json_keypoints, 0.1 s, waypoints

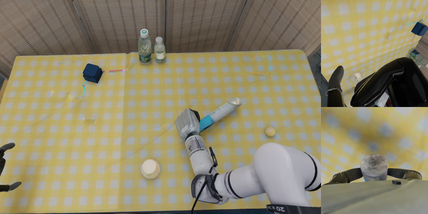R 449 -133 96, 2 -36 -93, 83 52 -19, 37, tips -14 98 120, -25 129 136, -30 87 92, -42 91 72, -59 88 68. L 305 432 217, 48 -44 -76, 87 9 49, 104, tips 11 63 140, 21 158 138, 32 81 94, 39 80 74, 53 87 60. Camera 204 -10 872, 40 1 -92, -1 -100 -1
{"right": {"points": [446.9, -90.2, 208.0, 425.0, -148.3, 101.4, 472.9, -118.4, 90.7], "thumb": [-13.7, 98.1, 119.9], "index": [-25.4, 129.2, 135.7], "middle": [-29.8, 86.8, 92.1], "ring": [-41.8, 91.4, 71.6], "little": [-59.1, 88.3, 68.2]}, "left": {"points": [247.9, 484.9, 308.9, 358.8, 438.0, 247.7, 251.3, 426.7, 187.0], "thumb": [11.1, 63.0, 139.6], "index": [21.3, 157.5, 137.6], "middle": [31.8, 81.2, 93.7], "ring": [38.8, 80.2, 73.9], "little": [53.1, 86.9, 59.6]}}

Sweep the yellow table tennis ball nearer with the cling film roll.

{"right": {"points": [428.8, -47.2, 207.2, 431.4, -97.5, 97.7, 446.3, -84.7, 94.1], "thumb": [-13.8, 97.9, 120.3], "index": [-25.4, 129.0, 135.7]}}
